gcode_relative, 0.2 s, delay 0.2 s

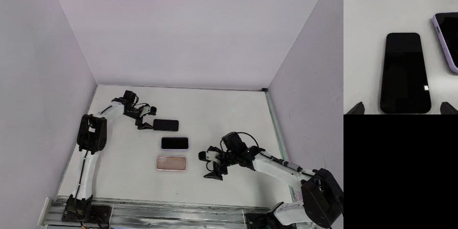R 210 -119 109, -3 71 -71, -100 -1 3, 94. L 485 157 43, 1 -80 -60, -100 1 -3, 89. Camera -117 17 992, 56 3 -83, 5 -100 0

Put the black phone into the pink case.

T1 G91 G1 X0.0 Y0.0 Z0.0 A0.0 B0.0 C0.0 S94.6
T2 G91 G1 X-0.1 Y-2.8 Z-4.7 A-0.2 B-0.3 C0.3 S90.3
